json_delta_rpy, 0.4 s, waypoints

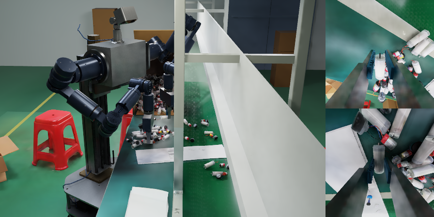R 243 -56 41, 0 0 -100, -49 87 0, 18. L 185 224 80, 0 1 -100, 85 -53 -1, 19. Camera 1254 -1414 842, -53 78 -34, 83 56 0

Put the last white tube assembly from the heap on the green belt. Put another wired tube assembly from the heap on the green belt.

{"right": {"position": {"x": 1.6, "y": -0.6, "z": 8.6}, "rotation": {"roll": 0.3, "pitch": 0.0, "yaw": 0.2}, "grip": 0.11}, "left": {"position": {"x": 16.0, "y": 3.5, "z": 18.8}, "rotation": {"roll": 0.0, "pitch": -0.3, "yaw": 0.0}, "grip": 0.10}}
